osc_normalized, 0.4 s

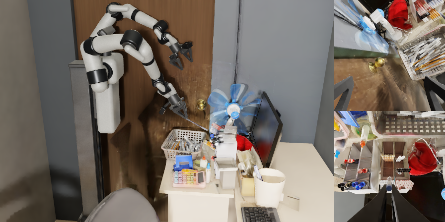R 409 -43 254, 55 -9 -83, 15 99 0, 6. L 399 144 492, 56 -1 -83, -52 -78 -34, 89. Camera 497 -1751 909, -10 93 -34, 99 11 0

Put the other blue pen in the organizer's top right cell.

[0.163, 0.069, 0.204, 0.005, 0.057, 0.002, 0.90, 0.000, 0.000, 0.000, 0.000, 0.000, 0.000, -0.99]
